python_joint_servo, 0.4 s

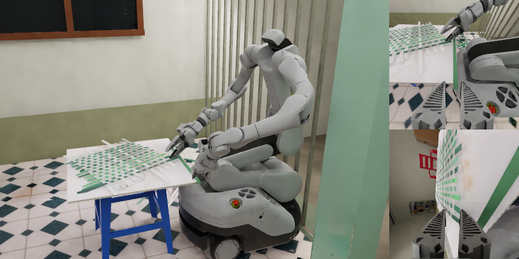R joints -88 -47 -28 -122 122 18 -17, 516 -117 43, 82 35 -46, -42 -18 -89, 44. L joints 28 67 63 -85 -28 -1 -65, 465 182 44, -1 -67 -74, -100 1 0, 45. Camera 1017 1619 835, -33 -88 -34, -94 35 0
right.servo_j([-1.533, -0.814, -0.480, -2.121, 2.121, 0.308, -0.302])
right.gripper.move(0.044)
left.servo_j([0.483, 1.167, 1.107, -1.483, -0.493, -0.021, -1.134])
left.gripper.move(0.045)

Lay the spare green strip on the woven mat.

right.servo_j([-1.554, -0.844, -0.458, -2.192, 2.134, 0.343, -0.403])
right.gripper.move(0.050)
left.gripper.move(0.046)
